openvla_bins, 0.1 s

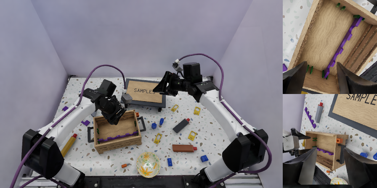R 85 -18 770, -70 -10 71, 68 22 70, 52. L -145 130 800, 31 39 87, 62 61 -50, 54. Camera 871, 2 -62 -78

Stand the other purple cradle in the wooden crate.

128 128 128 128 128 128 153 119 116 132 133 115 105 160
